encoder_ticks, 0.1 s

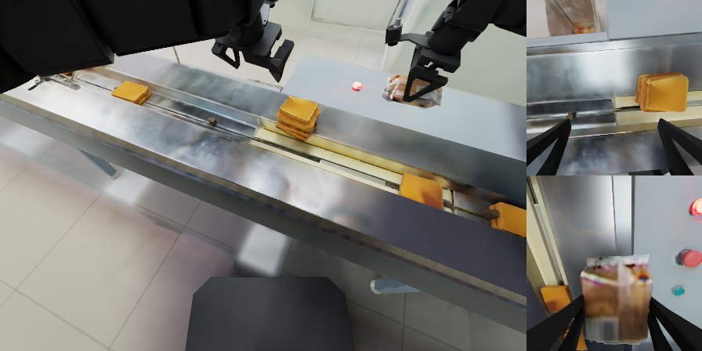R joints -83 46 90 -68 -84 41 80, 627 -306 148, 0 5 -100, 89 -45 -2, 65. L joints 84 -22 -88 90 85 41 -69, 643 37 182, 30 -16 -94, -47 -88 0, 99. Torso joints 100. Base. Camera 220 26 458, 51 0 -86, 0 -100 0
1099,2574,3077,1277,1096,2518,2954,65,3000,1802,1043,3075,3016,2510,1263,99,100,0,0,2048

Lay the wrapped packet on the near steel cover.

1070,2573,3125,1207,1085,2448,2947,63,3000,1802,1038,3077,3016,2510,1264,100,100,0,0,2048
